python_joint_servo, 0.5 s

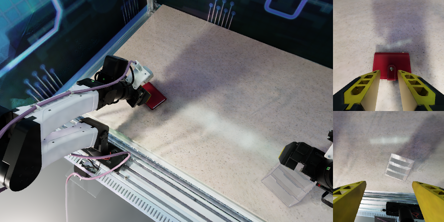R joints 20 58 57 -66 2 21, 209 -234 179, 37 10 -92, 0 -99 -10, 96. L joints 7 51 16 -14 14 17, 247 294 57, 66 -16 -74, -26 -96 -3, 38. Camera -83 -10 705, 41 25 -87, 52 -85 0
right.servo_j([0.349, 1.008, 0.997, -1.157, 0.037, 0.374])
right.gripper.move(0.096)
left.servo_j([0.116, 0.884, 0.275, -0.238, 0.244, 0.293])
left.gripper.move(0.038)

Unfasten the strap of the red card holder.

left.servo_j([0.087, 1.005, 0.243, -0.122, 0.231, 0.270])
left.gripper.move(0.036)
